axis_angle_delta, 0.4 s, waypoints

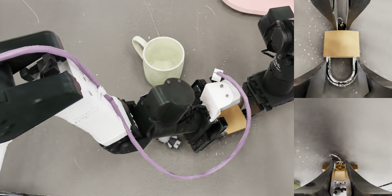R 260 -194 17, -1 0 -100, -90 -43 1, 18. L 223 -117 21, 39 -81 -44, -90 -43 -1, 56. Camera -114 -10 728, 48 5 -88, 8 -100 -1

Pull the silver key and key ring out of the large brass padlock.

right position: 1.2 -2.4 0.0; rotation: -0.12 -0.97 -0.19 0.2; gripper: 0.0
left position: -0.1 0.0 0.0; rotation: -0.35 0.61 -0.71 0.8; gripper: 1.5
